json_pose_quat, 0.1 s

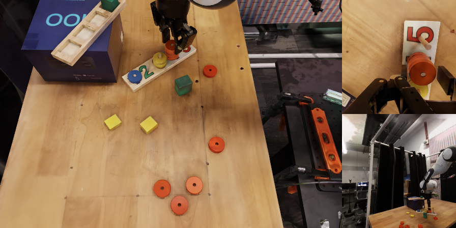R 567 -124 54, 0 0 -100, -71 71 0, 42. Camera 530 328 552, 4 -45 -89, -100 -9 0
{"arm": {"position": [0.567, -0.124, 0.054], "rotation": [0.001, 0.383, -0.924, -0.002], "gripper": 0.042}}

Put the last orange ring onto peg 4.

{"arm": {"position": [0.566, -0.124, 0.058], "rotation": [0.002, 0.383, -0.924, -0.001], "gripper": 0.060}}
